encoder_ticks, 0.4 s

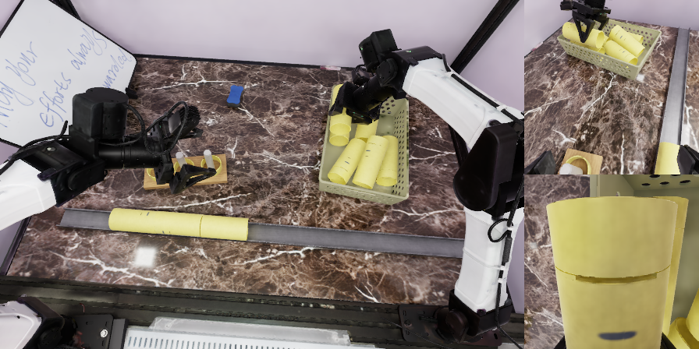R joints 20 130 115 -56 -12 30, 491 -223 98, 24 29 -93, -18 -92 -34, 52. L joints -31 85 59 -9 36 22, 309 103 219, 27 -84 -47, -95 -31 1, 89. Camera 0 5 724, 45 -3 -89, -2 -100 2
2276,3527,3354,1410,1911,2394,52,1699,3010,2719,1943,2456,2297,89

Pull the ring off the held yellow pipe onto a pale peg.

2334,3374,3182,1532,1858,2220,12,1699,3010,2719,1943,2456,2297,90
